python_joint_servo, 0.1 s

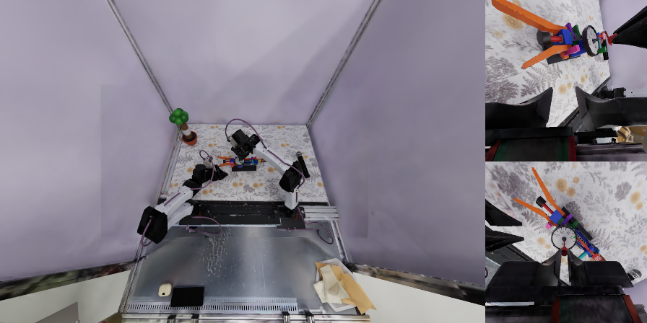R joints 46 111 110 -62 0 -1, 306 11 187, 32 33 -89, 73 -68 1, 15. L joints -23 51 18 5 19 -39, 226 127 104, 63 -63 -45, -22 -70 67, 50. Camera -175 -4 972, 50 0 -87, 1 -100 0
right.servo_j([0.800, 1.941, 1.923, -1.085, -0.002, -0.017])
right.gripper.move(0.015)
left.servo_j([-0.409, 0.898, 0.307, 0.086, 0.337, -0.680])
left.gripper.move(0.050)

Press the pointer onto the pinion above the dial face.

right.servo_j([0.796, 1.956, 1.942, -1.030, -0.030, -0.048])
right.gripper.move(0.000)
